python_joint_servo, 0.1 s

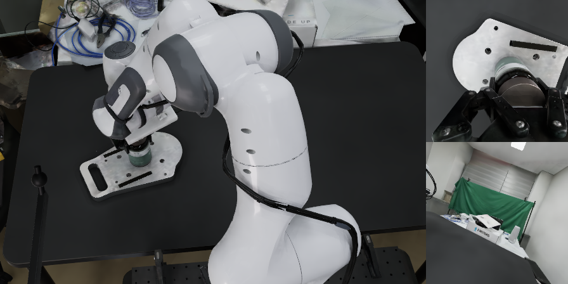R joints 16 29 12 -123 -12 152 7, 493 275 92, 0 0 -100, -50 87 0, 65. Camera -329 148 1179, 60 -6 -80, -9 -100 0
arm.servo_j([0.287, 0.509, 0.210, -2.155, -0.202, 2.659, 0.122])
arm.gripper.move(0.065)

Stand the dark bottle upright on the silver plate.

arm.servo_j([0.294, 0.537, 0.202, -2.146, -0.210, 2.676, 0.129])
arm.gripper.move(0.025)
